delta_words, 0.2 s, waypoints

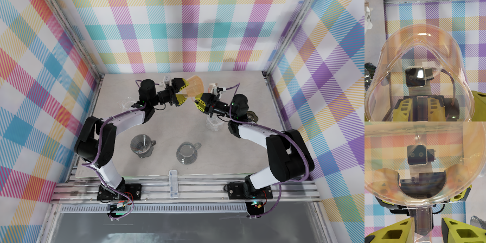R 60 610 462, -92 -3 40, -4 100 -2, 25. L 11 602 512, 93 4 37, 5 -100 -1, 83. Camera 854, -1 87 50, 100 1 0

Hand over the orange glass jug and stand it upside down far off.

R left 2 up 5 away 6 tipaway 2 close 25 L right 1 up 1 away 2 tipaway 0 close 40
